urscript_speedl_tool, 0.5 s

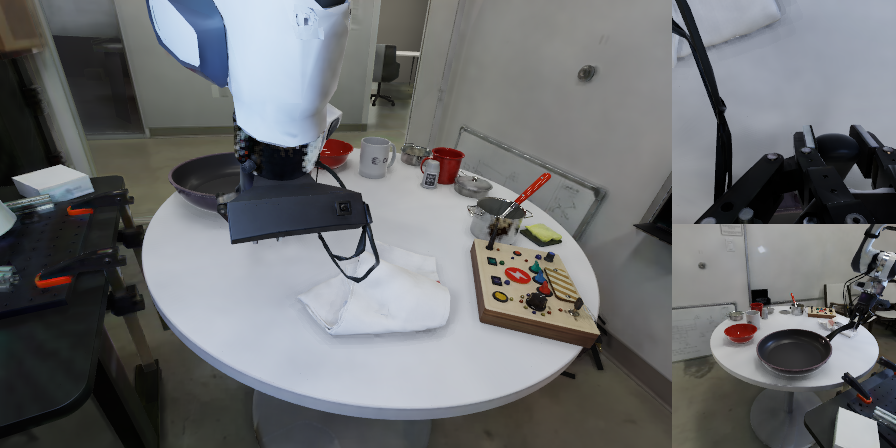R -85 269 408, -17 90 39, -94 -3 -34, 31. Camera 368, 3 52 86, 100 -6 0

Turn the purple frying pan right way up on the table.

speedl(in_tool([0.016, 0.000, 0.025, 0.00, 0.01, 0.00]), a=5)
rq_move(217)
